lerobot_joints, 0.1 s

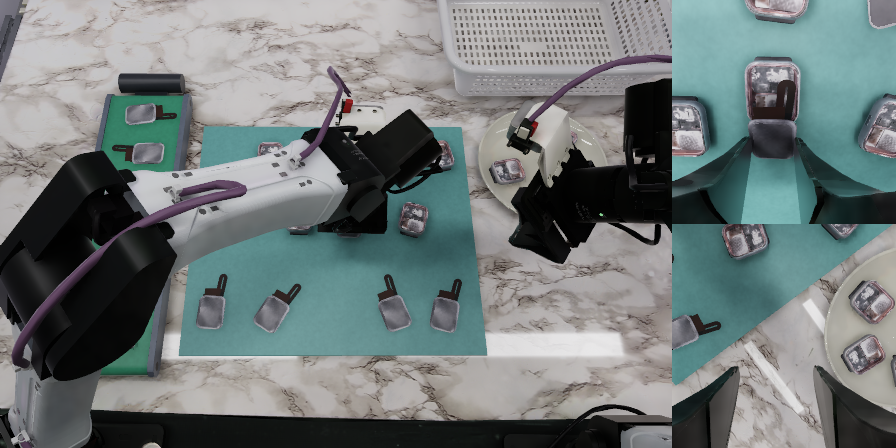R joints 1 76 52 -40 -31 -48, 279 -230 111, 34 53 -78, 83 -55 -1, 59. L joints -51 121 88 -39 -21 -48, 311 -16 28, 46 1 -89, 1 -100 -1, 34. Camera 7 3 704, 40 0 -92, 2 -100 1
{"right_j1.pos": 1.2, "right_j2.pos": 76.2, "right_j3.pos": 51.8, "right_j4.pos": -40.4, "right_j5.pos": -31.1, "right_j6.pos": -47.5, "right_grip.pos": 66, "left_j1.pos": -51.3, "left_j2.pos": 120.9, "left_j3.pos": 87.5, "left_j4.pos": -39.0, "left_j5.pos": -21.0, "left_j6.pos": -48.1, "left_grip.pos": 38}

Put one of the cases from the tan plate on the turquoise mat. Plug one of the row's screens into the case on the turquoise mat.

{"right_j1.pos": 1.2, "right_j2.pos": 76.2, "right_j3.pos": 51.8, "right_j4.pos": -40.4, "right_j5.pos": -31.1, "right_j6.pos": -47.5, "right_grip.pos": 67, "left_j1.pos": -51.3, "left_j2.pos": 120.4, "left_j3.pos": 87.5, "left_j4.pos": -37.8, "left_j5.pos": -21.2, "left_j6.pos": -48.1, "left_grip.pos": 26}
